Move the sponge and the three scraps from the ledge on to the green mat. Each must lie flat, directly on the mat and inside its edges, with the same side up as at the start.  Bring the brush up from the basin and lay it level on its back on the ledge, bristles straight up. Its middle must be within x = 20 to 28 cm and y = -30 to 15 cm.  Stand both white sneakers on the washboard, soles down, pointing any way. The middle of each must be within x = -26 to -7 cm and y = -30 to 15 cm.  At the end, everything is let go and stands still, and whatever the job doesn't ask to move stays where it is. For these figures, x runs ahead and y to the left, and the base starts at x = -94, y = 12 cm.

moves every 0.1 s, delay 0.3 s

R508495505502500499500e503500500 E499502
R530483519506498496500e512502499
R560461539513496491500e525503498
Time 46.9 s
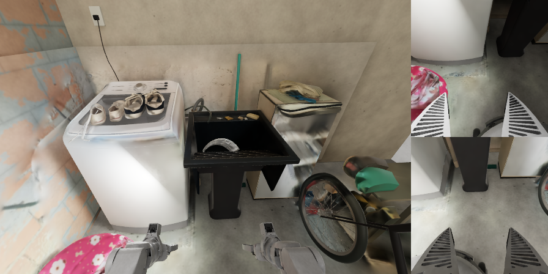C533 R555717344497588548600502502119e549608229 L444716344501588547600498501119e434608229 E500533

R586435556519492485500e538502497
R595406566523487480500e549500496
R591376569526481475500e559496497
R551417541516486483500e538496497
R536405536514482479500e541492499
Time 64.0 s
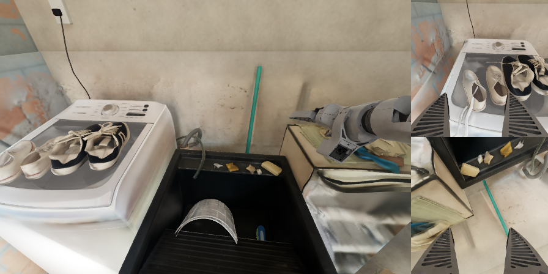C533 R587568375508550586412463530119e630564245 L330565335501558581600501498119e383532205 E500533

B520490503
B516492502
B511494501
B506496501
hold
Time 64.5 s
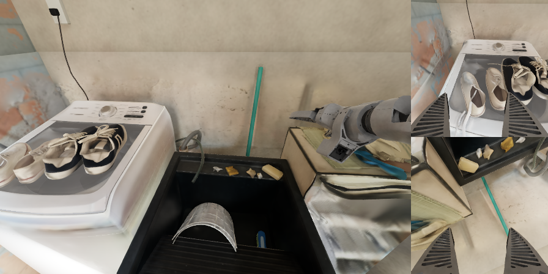C533 R588567376508550586412463530119e631563245 L331564335501558581600501498119e384531205 E500533

hold
E500593
E500593
E500553
E500511
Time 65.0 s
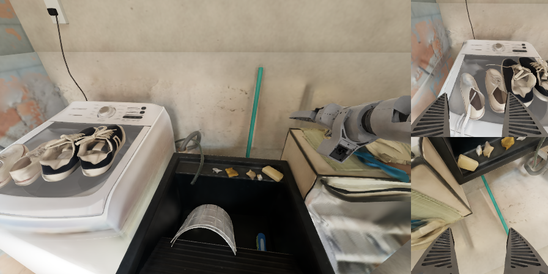C533 R587569374508550586412463530119e630565245 L330566334501558581600501498119e383533204 E500535

hold
hold
L498504499501498500500e501505497
L494514495501493500500e505516490
L492527490501488500500e510530483
L496536488501486500500e514541480
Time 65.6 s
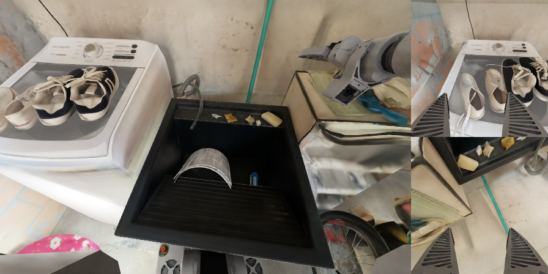C550 R588566373508550586412463529119e632561243 L331562331500558582600501499119e385531201 E500551

L504538489502487499500e517546482
L510533493502490499500e517542486
L509521496502493499500e513529492
L505508499501497499500e506514497
L501502500
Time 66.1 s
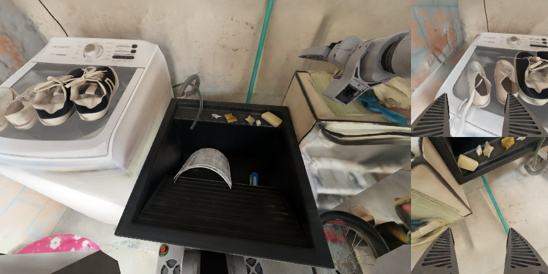C550 R588566373508550586412463529119e632561243 L330580326483557580598501520119e390545194 E500551

hold
hold
hold
L499506503500500500482
L498510507500499500482
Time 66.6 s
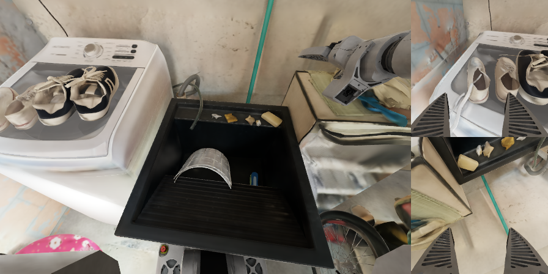C550 R588565373508550586412463529119e632561243 L332581326481556581597500522119e393551193 E500551

L497510509500499501492
L497506507e498496501
L496506507501499501482e498494501
L498509509500499500482
L499511510500500500491
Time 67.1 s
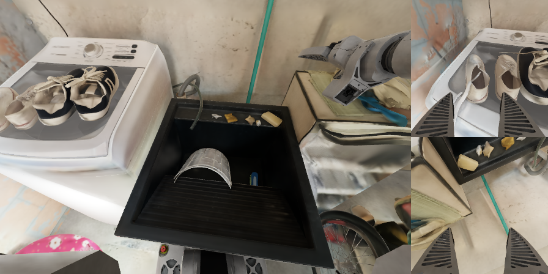C550 R588565373508550586412463529119e632561243 L332585329481557580597500523099e392552194 E500551

L500506508
L497505509
L495506511
L495504511
L495504511
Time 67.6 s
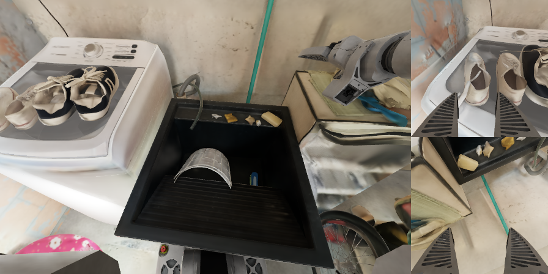C550 R588565373508550586412463529119e632561243 L331591333481557580597500523080e391552196 E500551

L495505512
L495503509
L495503509
L495506511
L496503509
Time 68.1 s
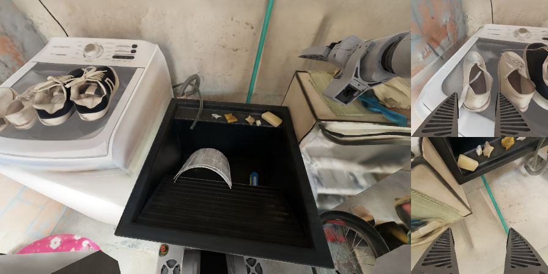C550 R588565373508550586412463529119e632561243 L330594338481557580597500523080e389552200 E500551

L496501507
L496502507
L496501504500499500460
L497499502500499500460
L499499500500500500460
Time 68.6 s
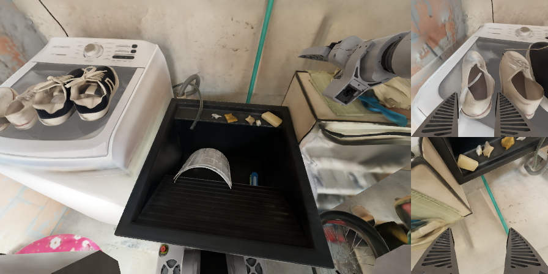C550 R588565373508550586412463529119e632561243 L329597342481557580597500523080e388552202 E500551

L499499500500500500460
L499500500500500500460
L500499500500500500460
L500494500
L500490500
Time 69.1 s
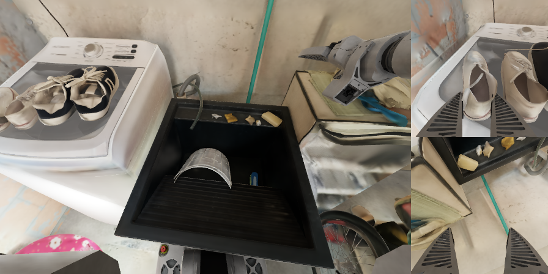C550 R588565373508550586412463529119e632561243 L328596343481557580597500524060e387552203 E500551

L503477489
L507466477
L508464475
L508467479e503482484
L508465482e501478485
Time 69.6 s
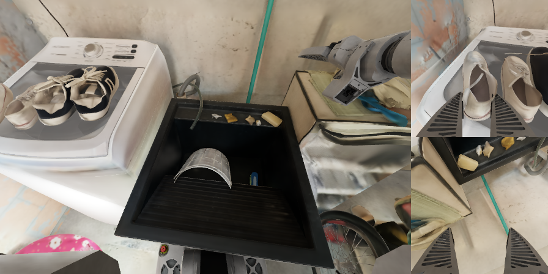C550 R588565373508550586412463529119e632561243 L328587338480556580597501524060e388550201 E500551

L506466482
L506467482
L508465483
L506480490e502482490
L504496498e502487493
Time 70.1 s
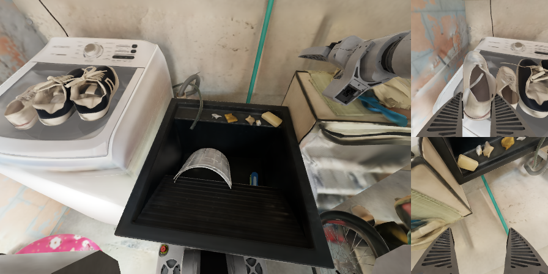C550 R588565373508550586412463529119e632561243 L330568328480556580597500524060e389542195 E500551

L500503499
hold
hold
hold
hold
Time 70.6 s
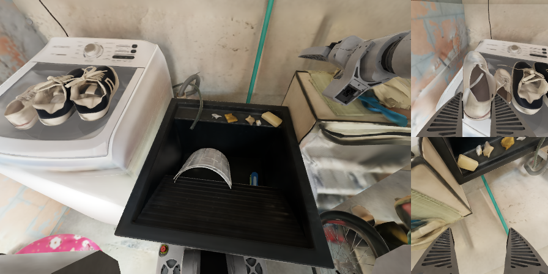C550 R588565373508550586412463529119e632561243 L332563325481557580597500523059e389538193 E500551

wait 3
L516498512501504501490e499504503
L561492540503516502490e494508514
L622482567506532504490e488512529
L591482547505524504490e491508522
L612476541506529507490e490507529
L665478536506542510490e487506542
L625479521505532508490e491502531
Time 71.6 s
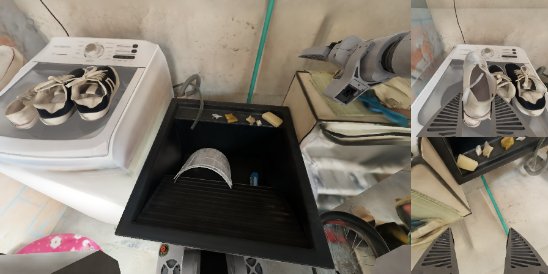C550 R588566372508550586412463530119e632561243 L365559345504553585600502494059e386540201 E500551

L613482501505530510490e493498530
L634495484503536513490e492496536
L634498470504537514490e493493535
L576498476504523511490e497495521
L528500490502509506490e499497509
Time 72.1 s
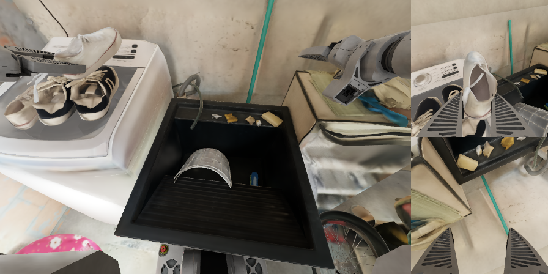C550 R588565373508550587412463529119e632561243 L424555352542552575581515444059e382542213 E500551

L504498499
hold
hold
hold
L500502501e500501500
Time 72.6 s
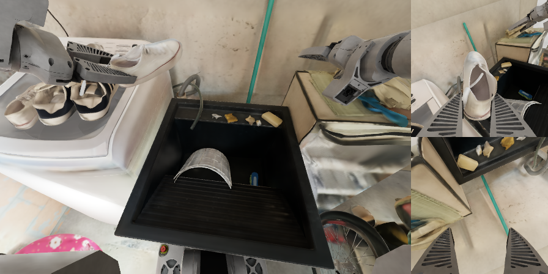C550 R588565373508550586412463529119e632561243 L453555345555555562560525424059e380540222 E500551

L502506502499500499490e500503502
L506512502498500498490e500504504
L509515503497501498490e500506506
L514520501496502497490e500508509
L518523502495501496490e500510510
L521526502495501496490e501511512
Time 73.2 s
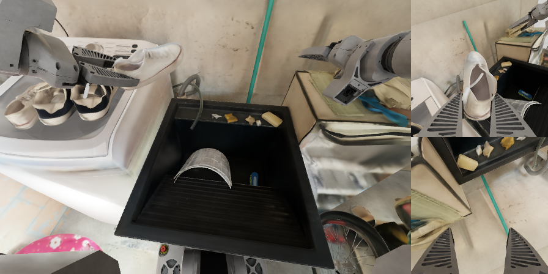C550 R588565373508550586412463529119e632561243 L455560346556557560560522423059e380542224 E500551

L526529499494503496490e501512514
L530532497493503495490e502514516
L533533495493503495490e502515517
L537534492492504495490e503515519
L541535489492505496490e504515521
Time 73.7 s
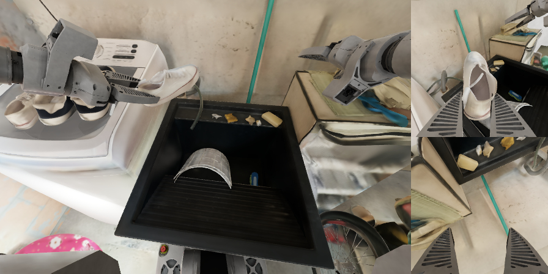C550 R588565373508550586412463529119e632561243 L465574346561559553559511420059e380546230 E500551

L542535486492505496490e505515522
L544534482492505496490e506516522
L547534477491506497490e507516524
L548532473492507498490e508514526
L546529471493507498490e508513525
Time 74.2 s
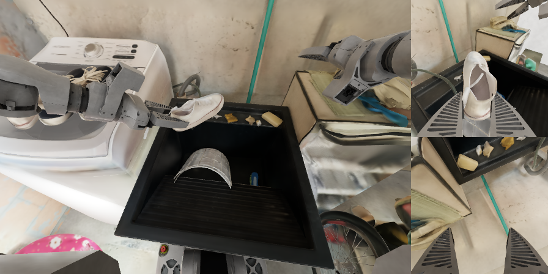C550 R588565373508550587412463529119e632561243 L485595341569561538553493415059e382553241 E500551

L544528467492508499490e509513524
L543527463492508499490e510512525
L538524462493508500490e510510523
L535523460494508500490e510509522
L531521460494508501490e510508521
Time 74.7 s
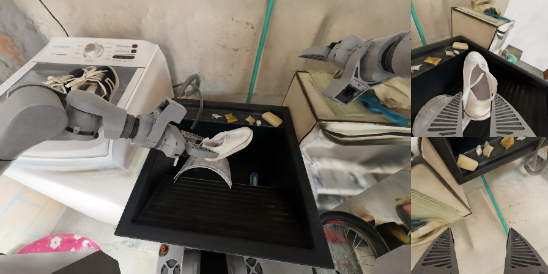C550 R588565373508550587412463529119e632561243 L508614324574564519542477412059e386561253 E500551

L528519459494508501490e511507521
L523516462495508502490e510506519
L518514464496507502490e509505516
L514512468497506502490e508504513
L511511471497506501490e506503511
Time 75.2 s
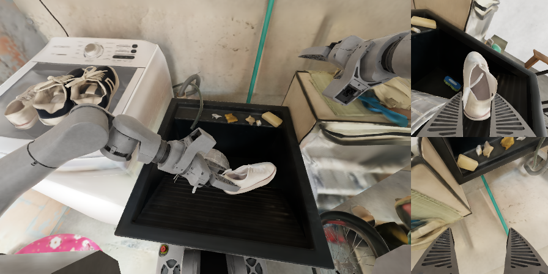C550 R588565373508550587412463529119e632561243 L524628303574567500530466411059e390565263 E500551

L508508476498505501490e505502509
L505505484499503501490e504501506
L504502491e503501504
L503499494e502501502
L502498497
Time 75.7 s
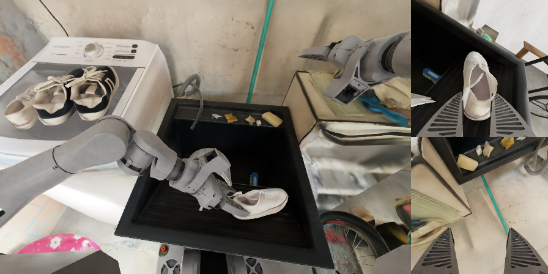C550 R588565373508550587412463529119e632561243 L530634289571569489523462410059e394567269 E500551

L502498497
L502498498
L502498498
L501499498
hold
hold
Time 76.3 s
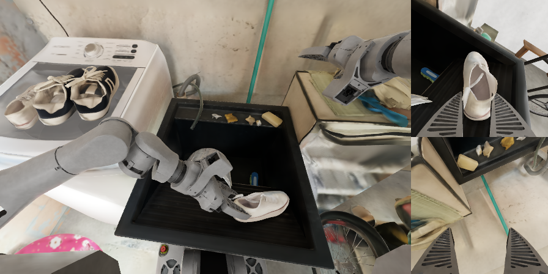C550 R588565373508550587412463529119e632561243 L530635287571569489522462410058e394567269 E500551

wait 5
L498504499503501500490
L497509498507502499490
L497508498505501499490
L498505497
L498504499
L499504500e499495504
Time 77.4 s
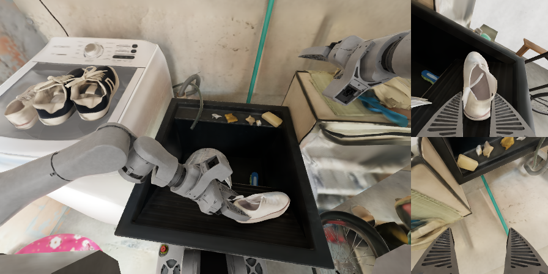C550 R588565373508550587412463529119e632561243 L530636286572569491520467408058e393566268 E500551

L499504500e499495504
L498503504
L499502503501500501524
L499502503501500501524
L499501503501500501522
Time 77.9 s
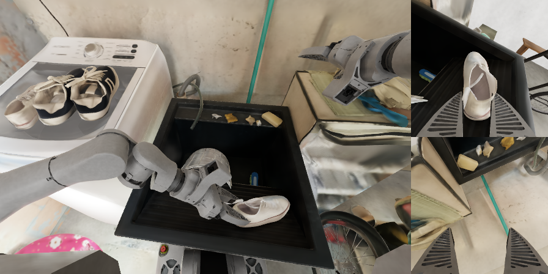C550 R588565373508550587412463529119e632561243 L530638285572569491520467408058e392564268 E500551

L499502502500499501506
L499502502
hold
hold
L495494501
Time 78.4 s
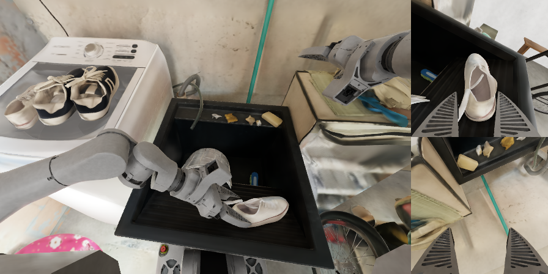C550 R588565373508550587412463529119e632561243 L530638285572569491520468408080e392564268 E500551

L491488501
L482477502
L477468503
L475458504
L477450503
L481446503
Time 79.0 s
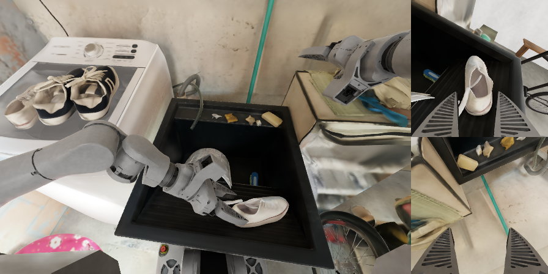C550 R588565373508550587412463529119e632561243 L524629286572569491521467408080e388555266 E500551

L484446504
L490469505
L494492505e499496496
L498500501e500504498
L500501497
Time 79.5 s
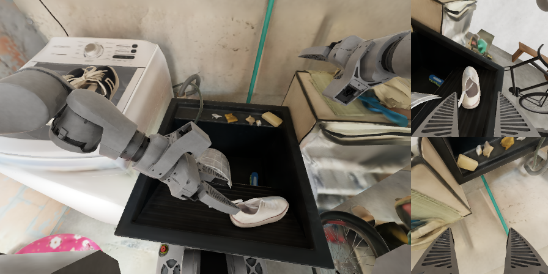C550 R588565373508550587412463529119e632561243 L516605287572569491521467408080e382536262 E500551

hold
hold
hold
hold
L501499502500500499500e500501499
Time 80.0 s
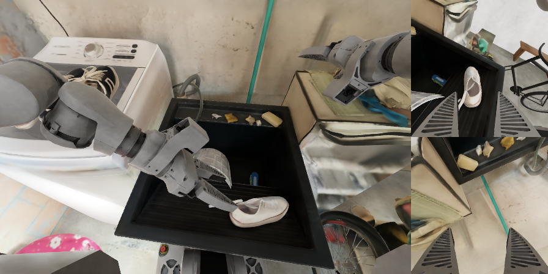C550 R588565373508550587412463529119e632561243 L516605287571569491521467408080e382536261 E500551

L504495507501500498500e500504499
L507489515503499496500e500507498
L510483522504498493500e500510495
L511478527504497491500e500514493
L511473531504496490500e500517492
L509468537504494488500e500520491
L505463543505493487500e500522487
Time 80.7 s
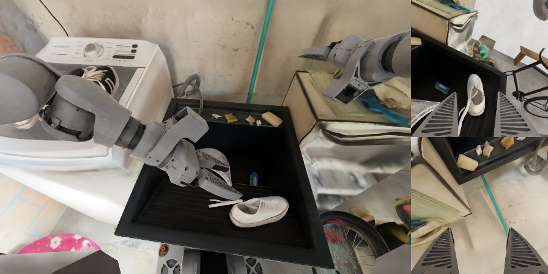C550 R588565373508550587412463529119e632561243 L518599294576565496520470407080e382538260 E500551

L497462546505492487500e501523483
L488459551506490486500e501524479
L476460554506488486500e501525473
L463464554505487487500e502525469
L450469553505485488500e503523466
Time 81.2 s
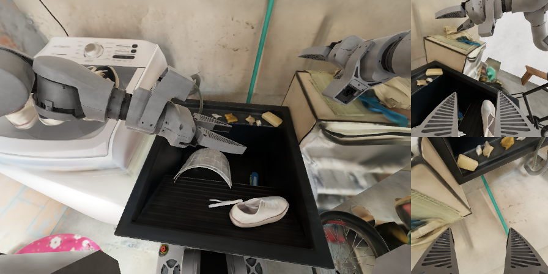C550 R588565373508550587412463529119e632561243 L518577318588545514526477406080e382549251 E500551

L436474551505484490500e503520461
L424482545504483492500e504517458
L413490539504481493500e506514454
L405498530503481495500e507510451
L400506519501481498500e508506452
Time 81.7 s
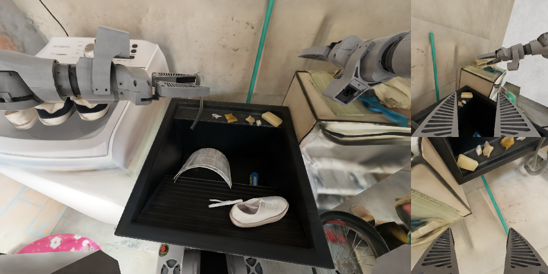C550 R588565373508550587412463529119e632561243 L490559344587524542547482413080e384558234 E500551

L398510509500481500500e509502453
L400514499500481502500e510498454
L405516491499483503500e511495457
L412516484498485504500e511492461
L421514480498486504500e510491466
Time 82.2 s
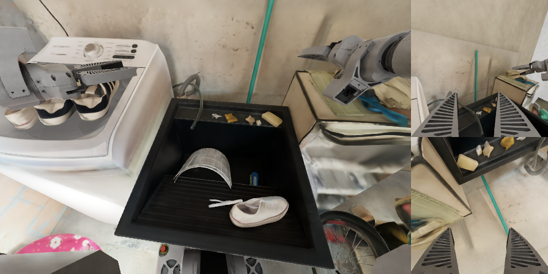C550 R588565373508550587412463529119e632561243 L445557353571519567570485430080e387561214 E500551

L433513478498488504500e510491470
L446511479497490504500e508491476
L461508484497493504500e506493483
L477506490498496502500e504496490
L490505495e502498495
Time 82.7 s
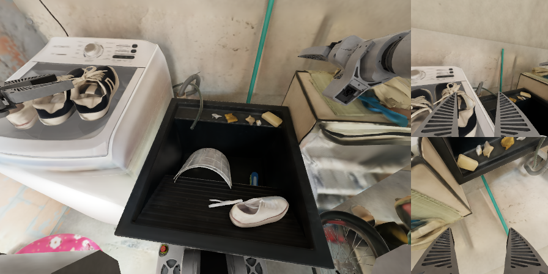C550 R588565373508550587412463529119e632561243 L403562343550525583586490451080e392557197 E500551

L496503498
L498501499
L498500500
L498500500
hold
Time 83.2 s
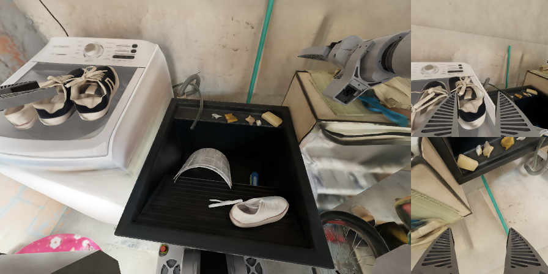C550 R588565373508550587412463529119e632561243 L398563340547527584588490454080e393553193 E500551

L468514499495493504500e497490498
L401537491483479512500e491468497
L351547477475469516500e485452500
L376534472479474513500e487458503
L445517484489488506500e494479503
L490507496496497501500
L500502500
hold
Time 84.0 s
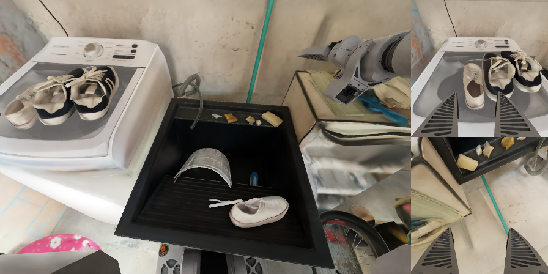C550 R588565373508550587412463529119e632561243 L350576331509554583599500489080e390541193 E500551

hold
hold
L501505504
L502509508
L503511510
L502506508
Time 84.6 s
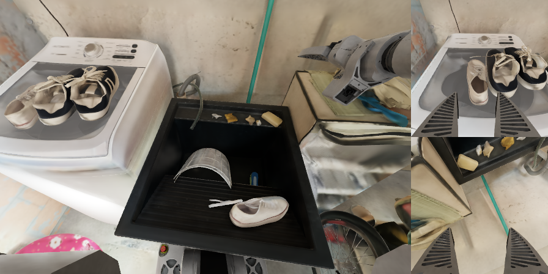C550 R588565373508550587412463529119e632561243 L348578331507557582600500491080e389541193 E500551

L502506508501499500494
L502508509501499500494
L504509510
L503506508
L502505509
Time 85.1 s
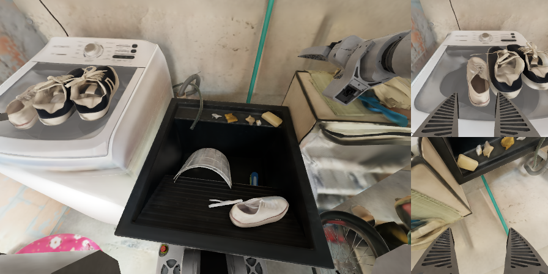C550 R588565373508550587412463529119e632561243 L349583335506557582600501492075e388542195 E500551

L502506512
L502505512
L502505512
L502506513
L502504510
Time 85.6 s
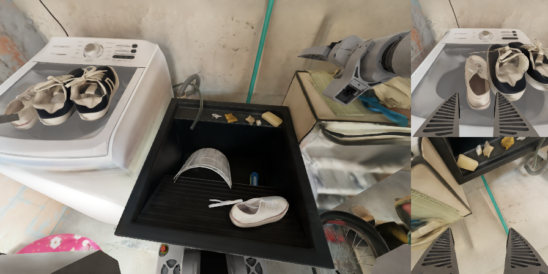C550 R588565373508550587412463529119e632561243 L350587339506557582600501492075e388544198 E500551

L502503511
L503506512
L502503510
L502501508
L502502508
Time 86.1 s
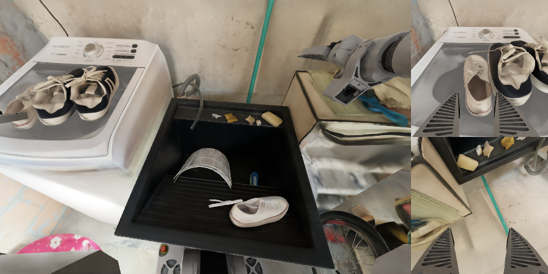C550 R588565373508550587412463529119e632561243 L350591344506557582600501492075e386545201 E500551

L502502505500500499460
L501500502500500499460
L501500501500500500460
L501500501500500500460
L501500500500500499460
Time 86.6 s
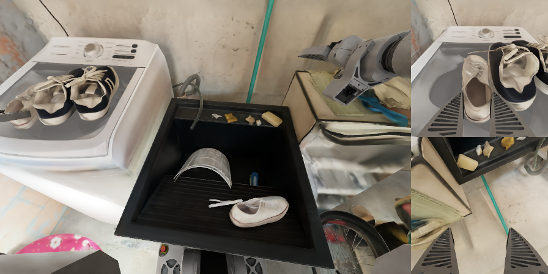C550 R588565373508550587412463529119e632561243 L350592347506557582600501492052e385545203 E500551

L501500500500500499460
L501500500500500499460
L499495501
L497490501
L494476488
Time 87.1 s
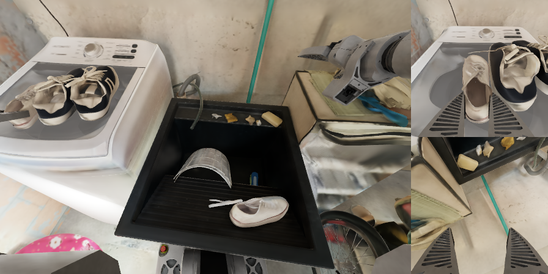C550 R588565373508550587412463529119e632561243 L350592347506557582600501492050e385544203 E500551

L493466476
L495466474
L496468477
L497466480
L497466481
